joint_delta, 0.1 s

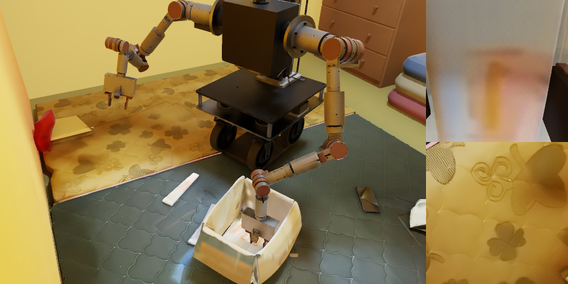R joints -78 52 103 -120 40 116 -19, 460 -452 359, 29 -1 -96, 61 -77 20, 72. L joints -105 -68 135 -68 -29 66 -51, 455 421 35, 0 3 -100, 13 -99 -3, 51. Camera 1320 938 1210, -62 -55 -56, -66 75 0

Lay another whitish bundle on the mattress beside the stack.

R500500500500500500500499 L501513498463497524490493
